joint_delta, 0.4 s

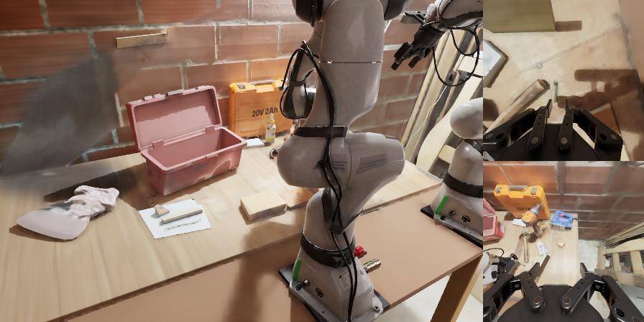R joints -5 -62 -6 -159 -1 124 -9, 353 -337 384, 48 1 -87, -1 -100 -1, 90. L joints -23 9 -14 -146 8 153 73, 364 4 44, 0 1 -100, -89 45 0, 33. Camera -408 725 633, 78 -41 -48, -47 -88 0

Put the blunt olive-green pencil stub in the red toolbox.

L494556507523526534483499
